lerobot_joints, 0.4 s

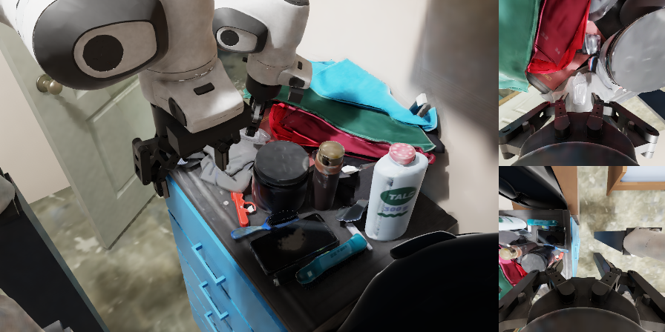R joints 1 -41 0 -153 0 112 46, 326 -226 306, -1 -1 -100, -100 0 1, 85. L joints -10 33 -17 -97 20 117 -39, 586 -4 123, -9 20 -98, -68 -73 -9, 47. Camera 172 -588 744, 39 56 -73, 82 -57 0
{"right_j1.pos": 0.7, "right_j2.pos": -41.0, "right_j3.pos": 0.1, "right_j4.pos": -153.4, "right_j5.pos": -0.4, "right_j6.pos": 111.6, "right_j7.pos": 46.1, "right_grip.pos": 100, "left_j1.pos": -9.9, "left_j2.pos": 32.8, "left_j3.pos": -17.4, "left_j4.pos": -97.2, "left_j5.pos": 20.2, "left_j6.pos": 117.5, "left_j7.pos": -39.1, "left_grip.pos": 55}

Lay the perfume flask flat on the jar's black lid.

{"right_j1.pos": 0.7, "right_j2.pos": -41.0, "right_j3.pos": 0.1, "right_j4.pos": -153.4, "right_j5.pos": -0.4, "right_j6.pos": 111.6, "right_j7.pos": 46.1, "right_grip.pos": 100, "left_j1.pos": -10.6, "left_j2.pos": 35.4, "left_j3.pos": -16.5, "left_j4.pos": -96.8, "left_j5.pos": 21.8, "left_j6.pos": 118.8, "left_j7.pos": -38.6, "left_grip.pos": 55}
